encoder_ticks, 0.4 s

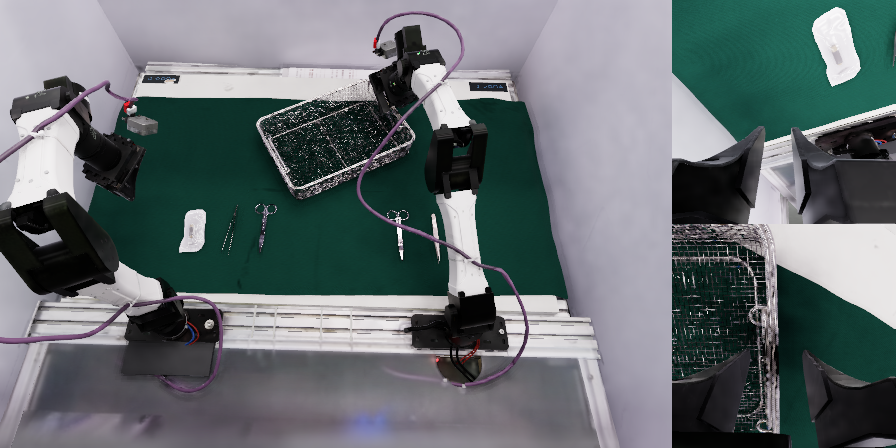R joints 11 151 145 -52 -8 -15, 589 -175 58, 49 24 -84, 47 -88 2, 53. L joints 22 86 79 -75 8 45, 240 406 163, 17 -8 -98, -40 -92 1, 28. Camera -185 -47 869, 45 1 -89, 3 -100 0
2175,3767,3703,1454,1952,1879,53,2303,3023,2942,1191,2138,2561,28

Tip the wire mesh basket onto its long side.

2176,3800,3719,1453,1944,1873,53,2303,3023,2942,1191,2138,2561,28
